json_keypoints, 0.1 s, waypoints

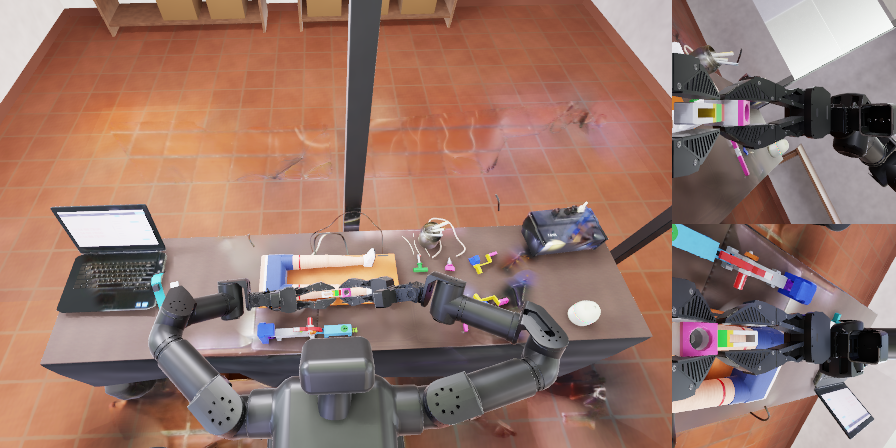R 373 -47 194, 21 81 -55, 88 9 46, 28. L 373 -5 184, 11 -99 -4, -88 -8 -47, 30. Camera -82 -1 1339, 53 -2 -84, -4 -100 0
{"right": {"points": [347.7, -144.1, 259.9, 351.5, -48.9, 183.0, 393.8, -44.8, 205.2]}, "left": {"points": [359.5, 113.9, 188.7, 350.6, -7.3, 172.5, 394.9, -3.3, 195.9]}}

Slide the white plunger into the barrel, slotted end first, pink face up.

{"right": {"points": [347.9, -144.2, 259.4, 356.7, -48.6, 185.0, 389.4, -45.5, 202.1]}, "left": {"points": [358.2, 125.5, 191.1, 349.2, 4.2, 174.5, 394.3, 8.4, 198.2]}}
